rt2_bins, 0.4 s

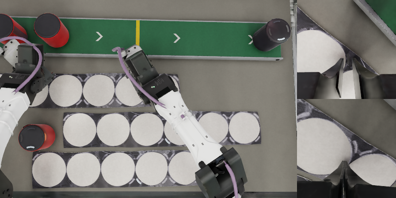R 430 -27 18, 29 18 -94, 51 -86 -1, 0. L 460 313 22, 36 35 -87, 69 -72 0, 17. Camera 303 -12 878, 10 -3 -99, 1 -100 3

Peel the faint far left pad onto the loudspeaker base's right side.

0 128 128 128 128 128 128 255 128 128 128 128 128 128 205
